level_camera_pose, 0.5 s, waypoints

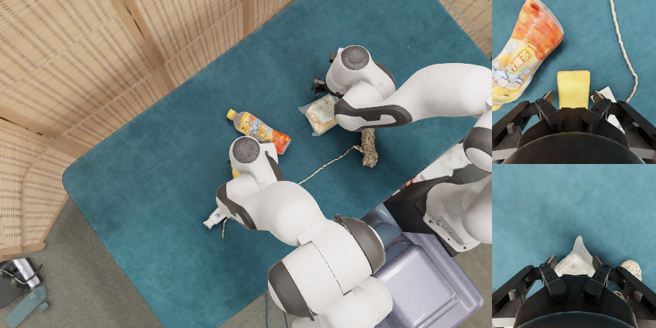R 271 1394 398, 0 100 -1, 96 0 -28, 75. L -2 1404 168, 0 100 0, 18 0 -98, 85. Camera 1444, 0 99 12, 100 0 0
R568849349500600499596500472075 L500851292500600500518500402085

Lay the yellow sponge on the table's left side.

L500853292500600500519500402045
